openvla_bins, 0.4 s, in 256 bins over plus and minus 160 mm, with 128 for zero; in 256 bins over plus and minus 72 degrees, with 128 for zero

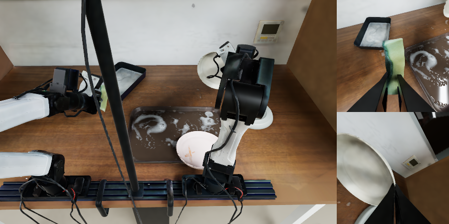R 271 -206 863, 21 -49 85, 73 -50 -47, 2. L -260 -38 811, 30 -3 95, 92 27 -28, 17. Camera 693, 0 -71 -71

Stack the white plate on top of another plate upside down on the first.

195 138 119 134 177 104 0 128 128 128 128 128 128 0
